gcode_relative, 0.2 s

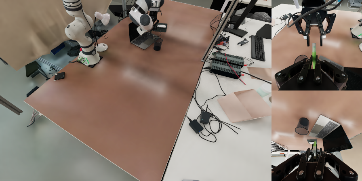R 426 -122 241, -20 76 -62, -97 -26 0, 42. L 417 -72 210, 14 -60 -79, -97 -23 1, 14. Camera 849 -1167 878, -28 49 -83, 88 47 -2

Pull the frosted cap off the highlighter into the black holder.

T1 G91 G1 X0.4 Y0.4 Z0.1 A-0.2 B-0.1 C0.1 S42.1
T2 G91 G1 X0.2 Y0.2 Z-0.6 A0.0 B0.0 C0.0 S0.3
